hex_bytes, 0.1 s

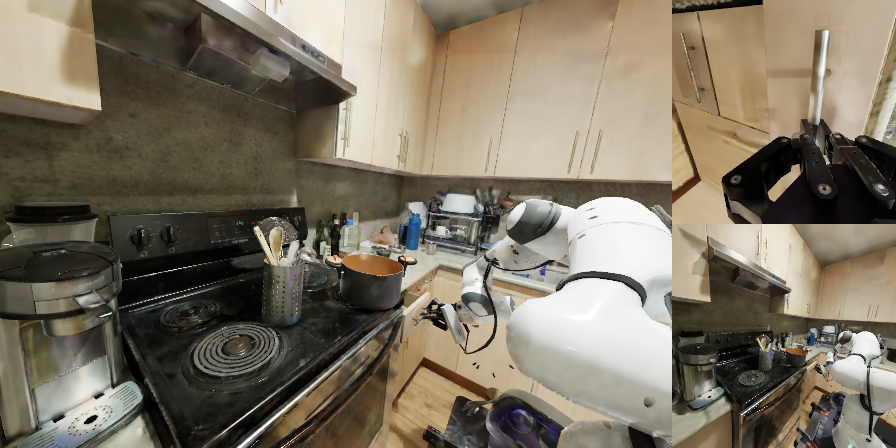R 422 543 957, -57 51 64, -41 -85 32, 13. Camera 967, 1 17 99, 100 -6 0

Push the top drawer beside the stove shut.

815854889800800800FFE
